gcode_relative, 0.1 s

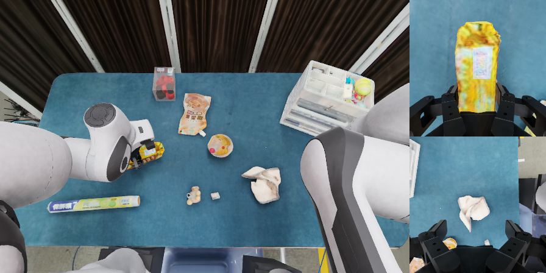R 325 -253 305, -3 1 -100, -100 1 3, 85. L 372 271 65, 1 1 -100, -87 -49 -1, 49. Camera 162 7 861, 36 4 -93, 12 -99 0

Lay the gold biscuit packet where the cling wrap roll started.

T1 G91 G1 X0.0 Y0.0 Z0.0 A0.0 B0.0 C0.0 S85.0
T2 G91 G1 X8.5 Y14.0 Z0.9 A0.0 B0.0 C3.4 S48.9
